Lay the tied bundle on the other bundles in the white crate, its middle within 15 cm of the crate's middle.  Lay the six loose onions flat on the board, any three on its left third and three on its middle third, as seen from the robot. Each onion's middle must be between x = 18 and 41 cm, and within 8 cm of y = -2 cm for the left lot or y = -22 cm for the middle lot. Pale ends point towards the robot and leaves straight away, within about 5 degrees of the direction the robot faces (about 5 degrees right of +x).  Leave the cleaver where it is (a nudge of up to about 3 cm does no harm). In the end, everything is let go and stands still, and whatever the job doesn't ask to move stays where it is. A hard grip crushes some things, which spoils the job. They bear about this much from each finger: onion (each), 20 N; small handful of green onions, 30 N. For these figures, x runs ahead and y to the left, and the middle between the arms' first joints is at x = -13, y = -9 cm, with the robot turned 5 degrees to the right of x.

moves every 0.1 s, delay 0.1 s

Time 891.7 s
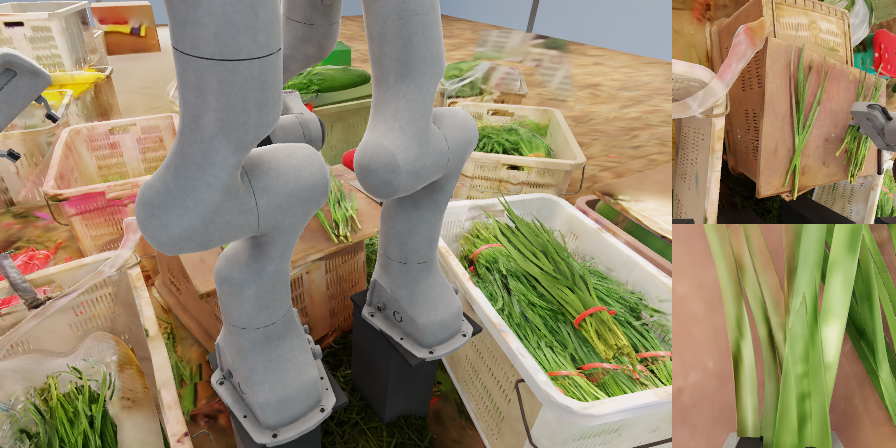C534 R469641490500600499600500497017e506497437 L373567418547582533567443547079e457486364

R500497499
hold
hold
hold
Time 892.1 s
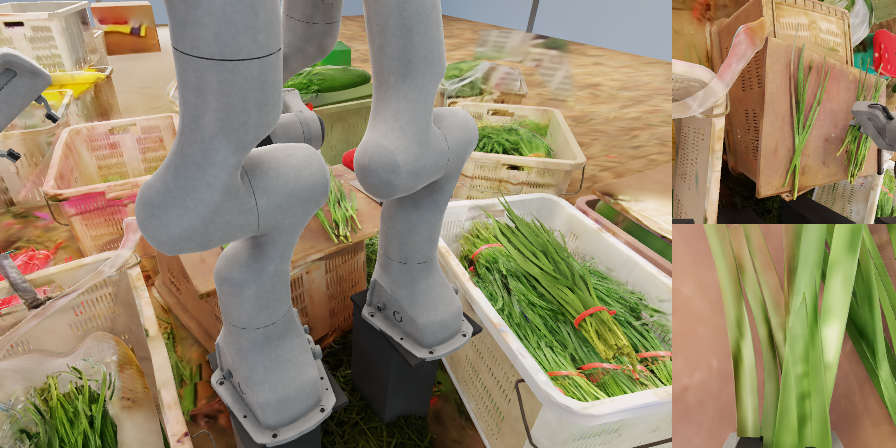C534 R469640490500600499600500497017e506497436 L373567418547582533567443547079e457486364

hold
R492501488501494500500
R483502475501487500500
R484501476500490500500
R486500479500490500500
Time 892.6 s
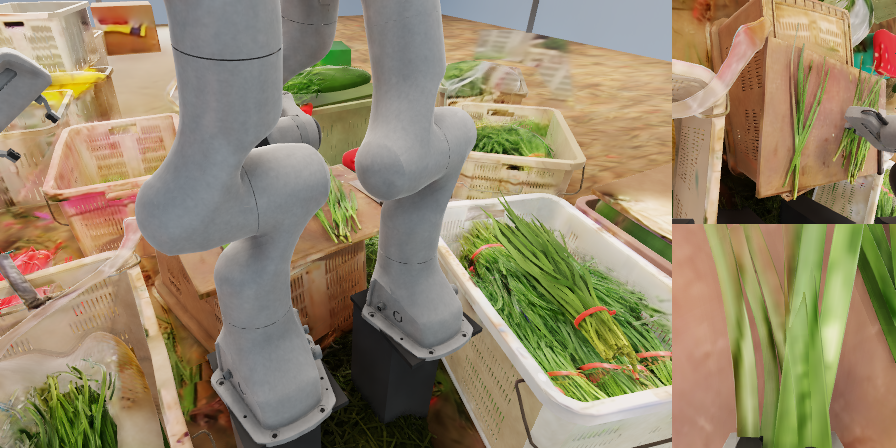C534 R465641484500600500600500508017e505496435 L373567418547582533567443547079e457486364

R486500480500487500500
R486501479500490500500
R484502477500490500500
R485501478500486500500
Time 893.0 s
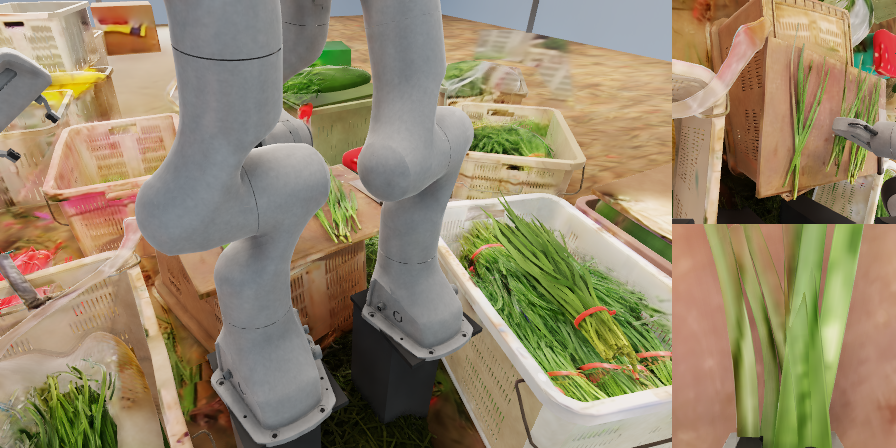C534 R459641475500600500597500524017e503496432 L373567418547582533567443547079e457486364

R486501480499489500500
R485501478500490500500
R486502480500488500500
R486502479500490500500
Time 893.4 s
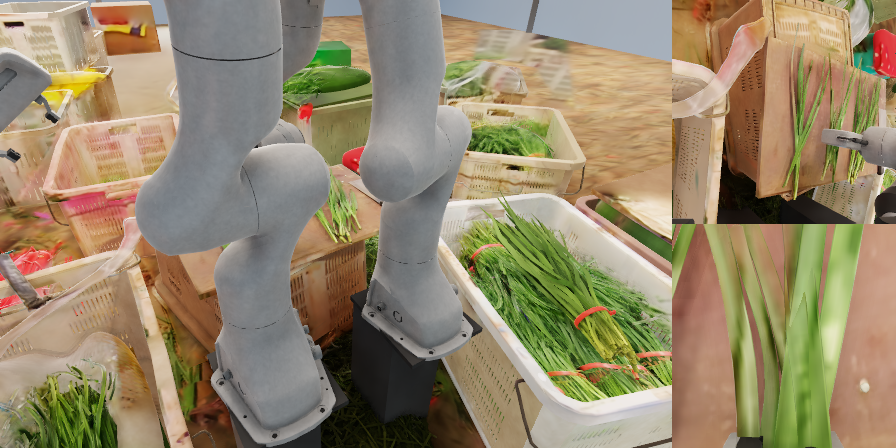C534 R454641468500600500592500539017e502496430 L373567418547582533567443547079e457486364

R490507485500493500500
R494511492500494500500
R493513491500495500500
R492510492500496501500
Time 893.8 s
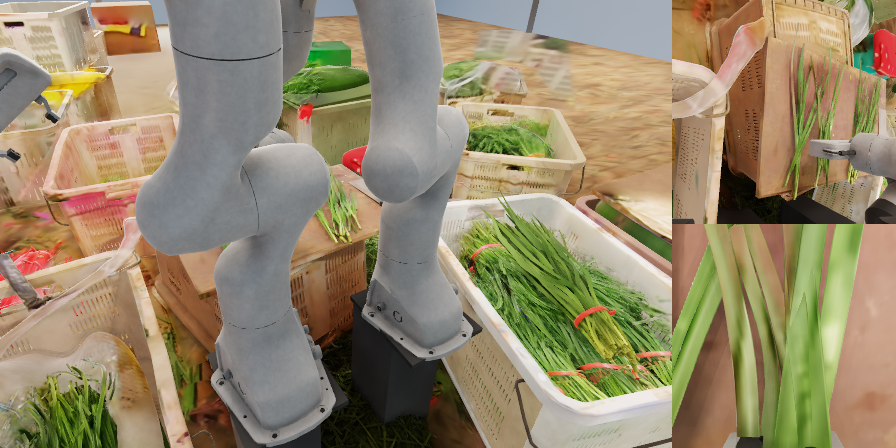C534 R449643461500600500586499550017e499497429 L373567418547582533567443547079e457486364

R494506495500496500500
R497507498
R498508499
R499508500
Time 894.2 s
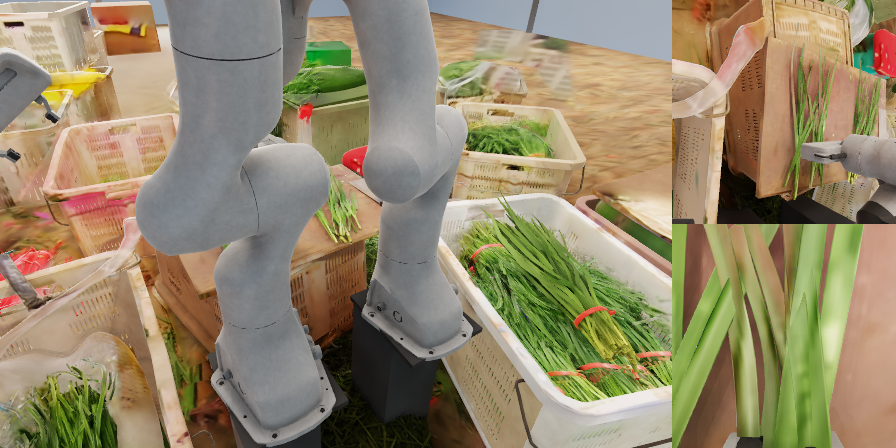C534 R447647458500600500584500555017e495500430 L373567418547582533567443547079e457486364

R499508500
R499507501
R499505501
R499502501
